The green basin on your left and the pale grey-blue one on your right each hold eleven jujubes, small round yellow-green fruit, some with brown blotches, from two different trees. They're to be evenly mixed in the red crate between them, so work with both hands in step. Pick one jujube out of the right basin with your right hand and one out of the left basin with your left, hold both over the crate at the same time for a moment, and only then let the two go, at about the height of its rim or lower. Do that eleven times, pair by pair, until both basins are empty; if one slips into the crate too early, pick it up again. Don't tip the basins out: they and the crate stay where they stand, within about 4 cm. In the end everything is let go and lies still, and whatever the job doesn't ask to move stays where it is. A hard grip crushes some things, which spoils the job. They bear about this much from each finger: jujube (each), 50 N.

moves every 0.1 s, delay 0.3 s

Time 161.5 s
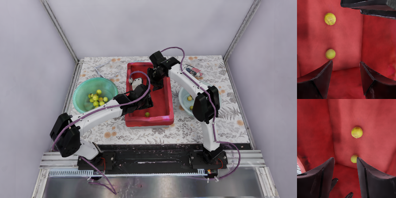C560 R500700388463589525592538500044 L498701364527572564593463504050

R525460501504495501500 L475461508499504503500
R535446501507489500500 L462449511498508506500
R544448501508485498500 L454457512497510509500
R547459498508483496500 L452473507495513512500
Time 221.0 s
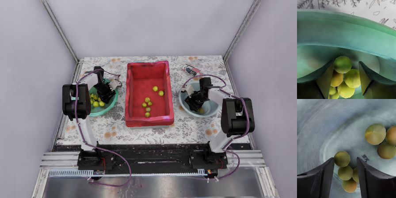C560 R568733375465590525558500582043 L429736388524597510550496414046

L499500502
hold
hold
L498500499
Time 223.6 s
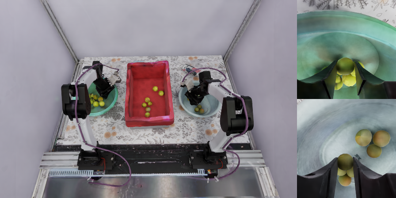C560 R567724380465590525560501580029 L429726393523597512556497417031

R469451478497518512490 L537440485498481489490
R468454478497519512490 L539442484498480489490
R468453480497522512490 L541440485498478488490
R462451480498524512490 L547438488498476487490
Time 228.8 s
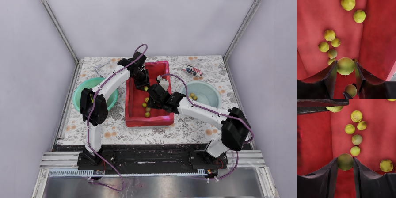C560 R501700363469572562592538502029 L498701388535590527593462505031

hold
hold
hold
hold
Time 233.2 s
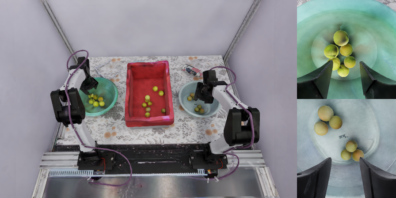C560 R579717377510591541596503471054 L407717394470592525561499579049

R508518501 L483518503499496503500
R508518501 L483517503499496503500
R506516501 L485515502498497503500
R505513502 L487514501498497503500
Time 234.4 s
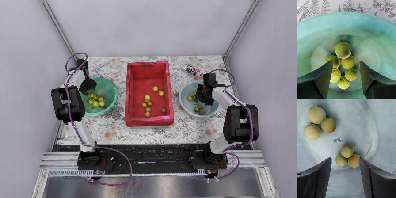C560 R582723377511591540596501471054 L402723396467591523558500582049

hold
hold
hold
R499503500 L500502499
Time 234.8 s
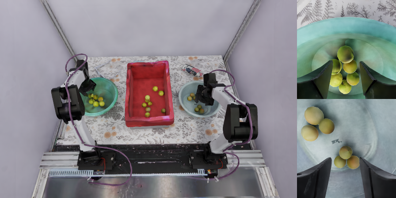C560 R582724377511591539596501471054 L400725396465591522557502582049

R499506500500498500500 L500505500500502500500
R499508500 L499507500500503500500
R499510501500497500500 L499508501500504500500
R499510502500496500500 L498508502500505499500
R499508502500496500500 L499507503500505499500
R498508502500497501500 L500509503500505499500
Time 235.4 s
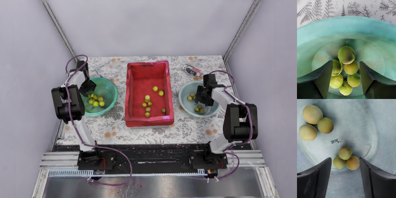C560 R582726377511591539596500472054 L400726395465591522557502582049

R498508502501497501500 L502511502500505498500
R498510502501497501500 L504512502500505498500
R499510502500497501500 L504512502500505498500
R499510503500497501500 L504512503500505498500
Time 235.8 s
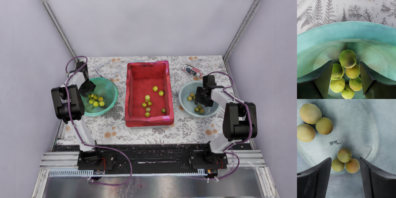C560 R582728377511591539597500475054 L399728395465591523559503581049

R499509503501497501500 L504512504501505498500
R498510502501497501500 L504512504501505497500
R498510502501497501500 L505512503500505497500
R498509503501497501500 L504512502500505497500
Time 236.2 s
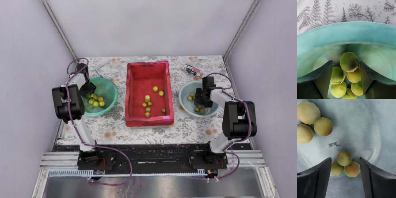C560 R582731377510592539597499477054 L399731395465591523561504579049

R499509503501497501500 L504512502500505497500
R499506503 L505509502500504497500
R499503503 L505506503500503497500
R498501503 L505503503500503497500
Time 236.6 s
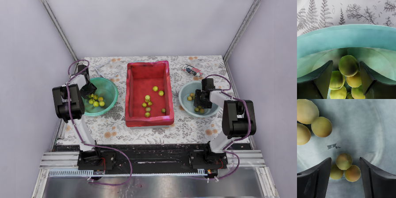C560 R582734377509591539598499479054 L399734395465591524563503578049

R498500502 L505502502500503497500
R498500501 L505502502500503497500
R498501501 L505502502500503497500
L504502502500502497500
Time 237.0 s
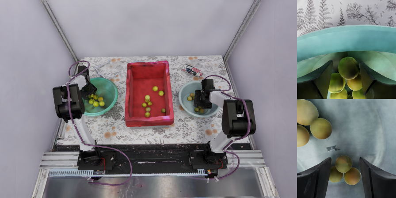C560 R582735377509591540598499480054 L398735395466591524563504577049

L503501502
L502500502
L500498502
L500497502
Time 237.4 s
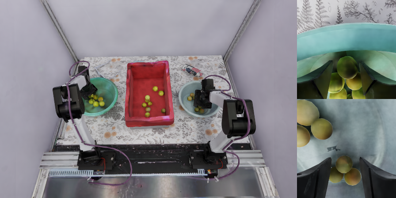C560 R582735377508591540598500481054 L400736395468592524565502576049

L499498502
L499497502
L499497502
L499497502
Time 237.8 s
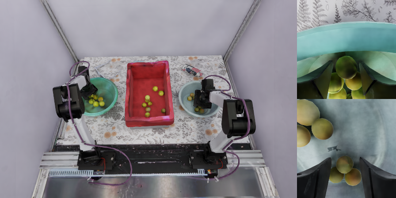C560 R582735377508591540598500481054 L400736395469592525565502576049

L499497502
L499498502
L499498501
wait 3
R500499500500500500464 L500500499500500501475
R500499500500500500464 L500500499500500501475
R500499500500500500474 L500500499500500501481
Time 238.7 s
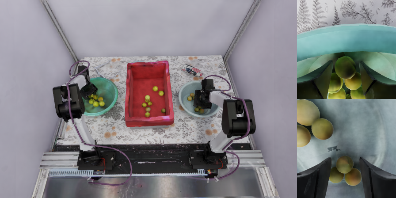C560 R582735377508591540598500481054 L400736396469592525565501576049

R500499500500500500489 L500500499500500501489
R500499500500500500488 L500500499500500501489
R500499500500500500488 L500500499500500501489
hold
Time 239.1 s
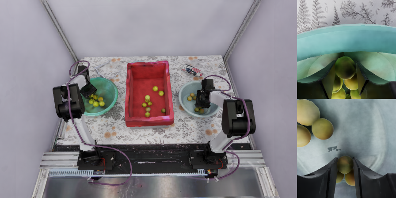C560 R582735377508591540598500481029 L400736396469592525565501576036

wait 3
R499489505 L505489498
R497479510 L510477496
R492461516500500501490 L521457492501502499490
R487448521500499502490 L531437491503504498490
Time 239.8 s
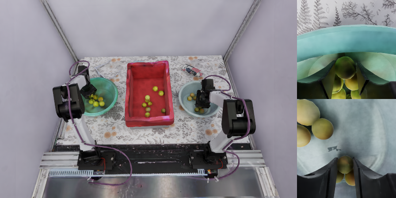C560 R582735377508591540598500481029 L399736396468591525565502576036

R479443516498498505490 L542423491508507497490
R471443508495497507490 L548420491510510495490
R462448497493496509490 L551432486509512493490
R457452490491496509490 L554443483507513492490
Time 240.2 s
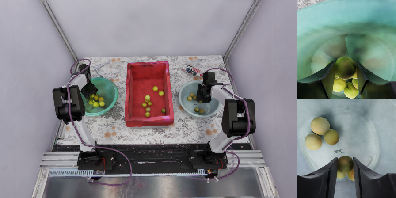C560 R581724384507590543598501481029 L404728393469592525568503573036

R452457484490496509490 L555453482506513491490
R450459482490496509490 L556455481506513491490
R450461481490496510490 L555455482507512491490
R451461481490497510490 L555455482507512491490
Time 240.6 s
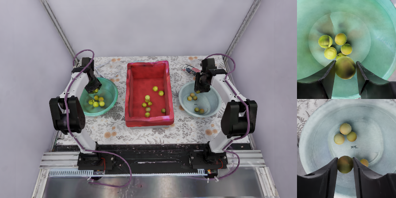C560 R572705389499590544599507486029 L418708390474589537576495565036

R452465483490497509490 L554455483508512490490
R453468485491498508490 L554454483508512490490
R455477486491498507490 L551458484507510490490
R458484487491498506490 L548462484507509491490
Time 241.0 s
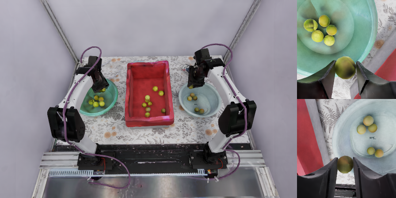C560 R558691388489591541599515492029 L433697385483588545584489553036

R460489490492499506490 L547468485506509491490
R459492492493499506490 L547473484506509492490
R458494495494499506490 L548475484506509492490
R457496496495499506490 L548477485507508491490
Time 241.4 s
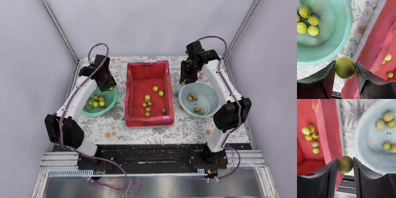C560 R545682387482591536598521496029 L447688381493585552589482542036

R457500498495499506490 L547480485507507491490
R457503499495499506490 L546482486507507492490
R457507500495499506490 L546488487508507492490
R458510500496498506490 L546495489508507492490
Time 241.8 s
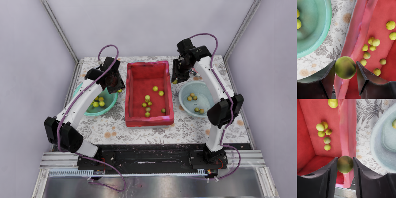C560 R533680387476591533597526498029 L461684376502584555592477531036

R459514500496498506490 L544503490508506492490
R460516501497498507490 L543508491508506492490
R460518505499498508490 L541513493508506492490
R461520507500498508490 L540516494509506492490
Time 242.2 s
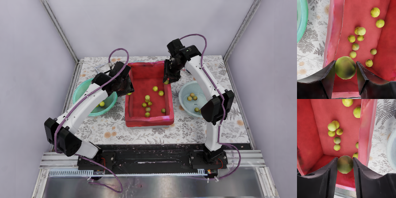C560 R522684388472592528596529499029 L474683371512581558594473520036

R464523506500499507490 L536515497509505491490
R467526504499499506490 L533512499509504491490
R471525503499499505490 L529507501508503491490
R478517502499500504490 L522499504507501492490
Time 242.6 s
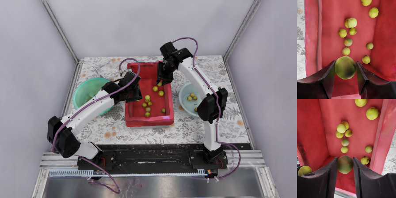C560 R514688388468591526594533501029 L484690367517579558595471512036

R481513502500500503490 L519498503505500493490
R483511501 L517500503504499494490
R483512499 L516504500503499495490
R484514498 L515507499502499496490
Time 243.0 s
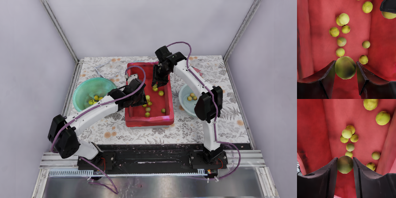C560 R507695390464590525593537502029 L491697365523576561594467505036

R485515497 L514508499501499497490
R487514498 L513507501501499497490
R487514498 L513509500
R488513498 L512510500
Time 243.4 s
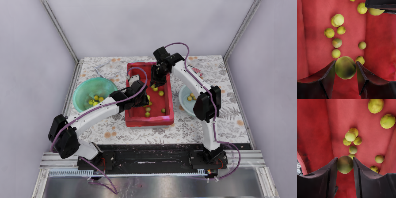C560 R504696390463589526593538502029 L494697365525573563594465504036

R490511498 L510508500
R491510497 L508506501
R493508497 L507504501
R493508497 L506504501
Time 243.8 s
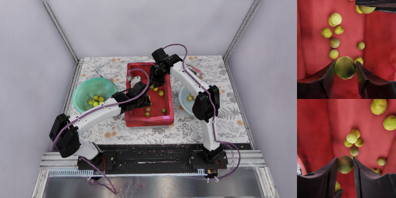C560 R503698390463589525592538502029 L496698365525573564593465504036

R493508497 L506504500
R493507497 L506504500
R494507497 L505504500
R497505498 L504503500
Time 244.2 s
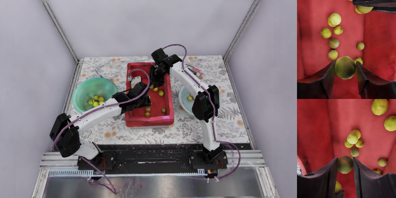C560 R502699391462589525592538502029 L496699365525573564593464504036

R500502500 L502501500
hold
R501499501
hold
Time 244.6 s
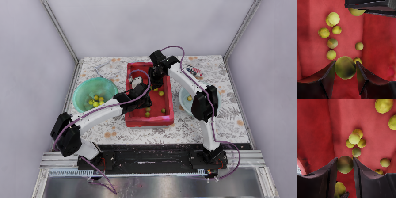C560 R500700389462589524592538502029 L497700365526573564593463504036

hold
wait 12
R500498500500500500514 L500500500500500500514
R500498500500500500514 L500500500500500500512
R500498500500500500512 L500500500500500500510
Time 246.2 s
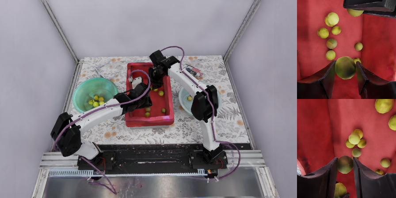C560 R500701389462589524592538502029 L498700365526572564593463505036

hold
hold
hold
hold
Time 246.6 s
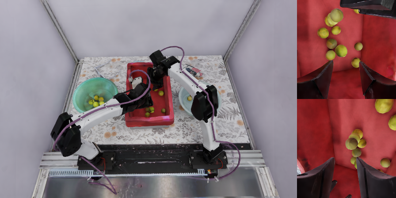C560 R500701389462589524592538502042 L498700365526572564593463505048

R506487499 L493489502
R512477497501500501500 L487478505
R524459494504494500500 L474460509497497501500
R536445491506489499500 L465440514495494501500
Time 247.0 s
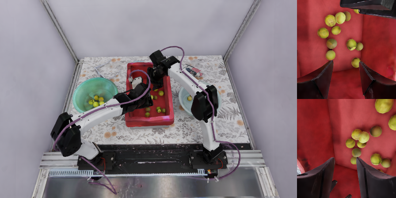C560 R500701389462590524592538501042 L498700365526572564593463505048

R544440489508485498500 L459436517494492500500
R546443485509482497500 L456448511492493501500
R534462483505485497500 L465476499491497503500
R533478480503484496500 L465490496489498505500
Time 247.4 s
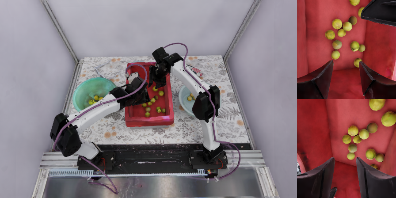C560 R506694389463590524593537505042 L492691369521574564593464511048

R534487481502484495500 L465493500490498504500
R542491481503483495500 L458491508490496503500
R547492480503483495500 L456492513491494502500
R547494480504482495500 L457498512490495502500
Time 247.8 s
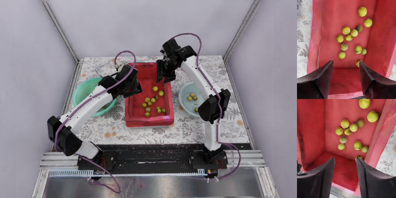C560 R516683387463589526592533519042 L481682371515578560592467520048

R545497481504481495500 L459501510490496502500
R542503481503480494500 L460504510490496502500
R542507481503480494500 L461505511490496502500
R540512482502480494500 L462509511491496501500
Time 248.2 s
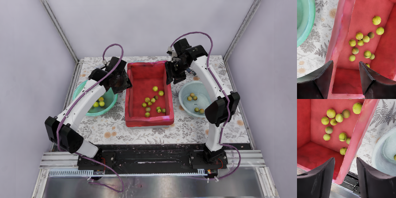C560 R530681384465590524591527531042 L467681376507583555591472532048

R539516482502480495500 L463513511491496501500
R536519485503480495500 L465518510491496501500
R533523487504481496500 L468522510491496501500
R530526491505481496500 L470526510491495501500
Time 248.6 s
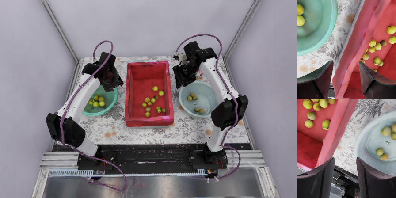C560 R543684380468592520587521544042 L454685380500588548588478542048

R527527494506481497500 L471530509491495501500
R526528496506480497500 L470532509492494501500
R526529497507480497500 L470535510492494501500
R526529497507481497500 L469535511492494501500
